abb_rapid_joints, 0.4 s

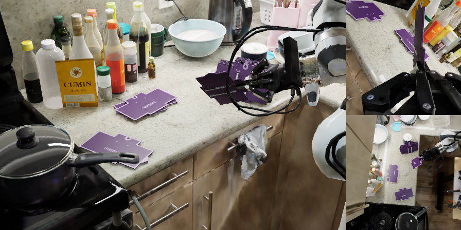R joints -39 21 -5 -130 91 112 -4, 537 -222 138, 77 53 -36, 63 -53 56, 3. Camera -243 638 764, 66 -52 -54, -62 -78 0
MoveAbsJ [-39.2,20.5,-4.6,-129.7,90.7,111.6,-3.9], vmax, fine, tool0;
g_MoveTo 3.2;

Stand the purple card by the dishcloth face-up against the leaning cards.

MoveAbsJ [-33.0,15.7,-5.6,-123.4,72.3,122.6,31.5], vmax, fine, tool0;
g_MoveTo 0.0;
